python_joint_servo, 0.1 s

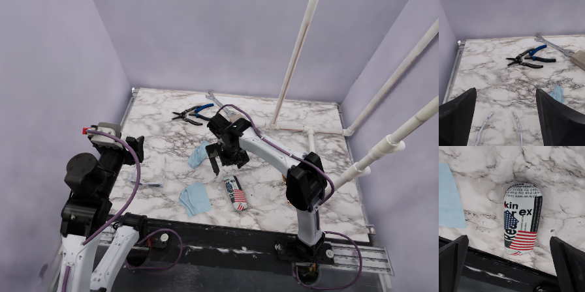R joints 48 115 102 -66 1 22, 259 1 123, 14 14 -98, 44 -90 -7, 89. L joints -4 25 55 -31 -1 0, 206 296 370, 100 -5 -2, -5 -100 -2, 64. Camera -158 10 923, 54 3 -84, 9 -100 2
right.servo_j([0.838, 2.008, 1.789, -1.152, 0.020, 0.387])
right.gripper.move(0.089)
left.servo_j([-0.072, 0.434, 0.958, -0.537, -0.017, 0.008])
left.gripper.move(0.064)

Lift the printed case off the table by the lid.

right.servo_j([0.834, 2.017, 1.768, -1.171, 0.035, 0.397])
right.gripper.move(0.090)
left.gripper.move(0.065)
